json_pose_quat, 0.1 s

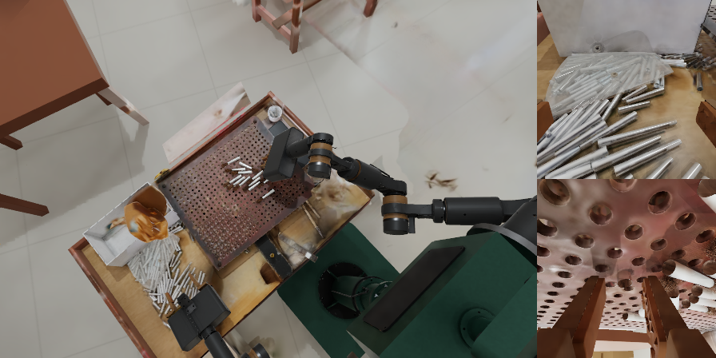R 560 9 79, 39 32 -86, -54 84 7, 18. L 436 428 76, 93 1 -36, 0 -100 -3, 72. Camera 316 202 1016, 20 -17 -96, -65 -76 0
{"right": {"position": [0.560, 0.009, 0.079], "rotation": [0.242, -0.262, 0.928, 0.106], "gripper": 0.018}, "left": {"position": [0.436, 0.428, 0.076], "rotation": [0.011, -0.824, 0.006, -0.566], "gripper": 0.072}}

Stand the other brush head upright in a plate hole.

{"right": {"position": [0.561, 0.009, 0.102], "rotation": [0.236, -0.239, 0.934, 0.118], "gripper": 0.017}, "left": {"position": [0.436, 0.427, 0.078]}}
